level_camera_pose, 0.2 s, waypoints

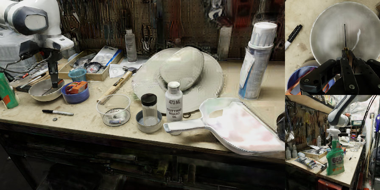R -407 400 717, -19 98 -9, -42 0 91, 10. Camera 449, -5 56 83, 100 8 0
R398600429481598491458500591010

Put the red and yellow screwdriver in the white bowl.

R399600429481598491457500590026
